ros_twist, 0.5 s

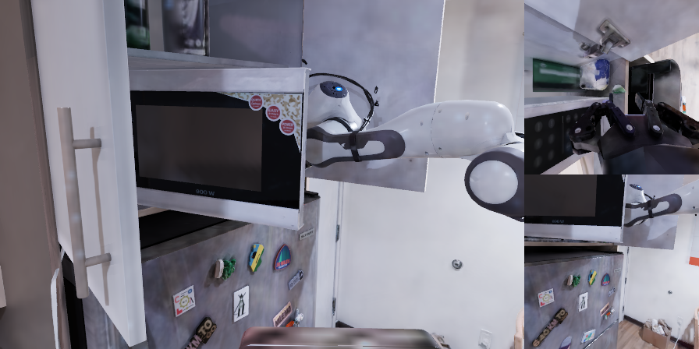R 749 -135 40, 70 -28 -66, -70 -7 -71, 54. Camera -20 723 243, 70 -69 -20, -70 -71 0

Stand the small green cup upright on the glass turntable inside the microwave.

twist: {linear: {x: 0.027, y: -0.011, z: -0.024}, angular: {x: 0.01, y: 0.01, z: 0.02}}
gripper: {position: 0.054}
